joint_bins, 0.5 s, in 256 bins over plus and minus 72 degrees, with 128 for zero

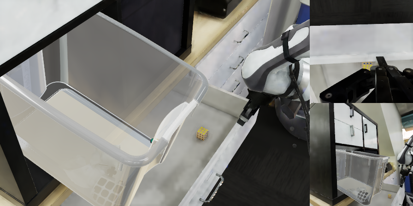R joints -41 24 7 -125 28 158 -60, 504 -331 -10, 27 7 -96, 2 100 8, 0. Camera 306 468 784, 39 -62 -68, -85 -53 0

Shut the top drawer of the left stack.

130 146 130 139 130 137 127 0
